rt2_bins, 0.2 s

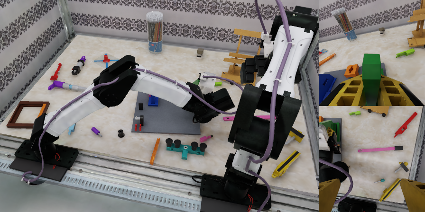R 234 -337 249, 41 7 -91, 18 -98 1, 92. L 349 -134 87, 94 24 -23, 17 -94 -28, 12. Camera -433 -181 755, 69 17 -70, 23 -97 -1

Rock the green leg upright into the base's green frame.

0 128 128 128 128 128 128 0 129 129 121 128 130 125 255
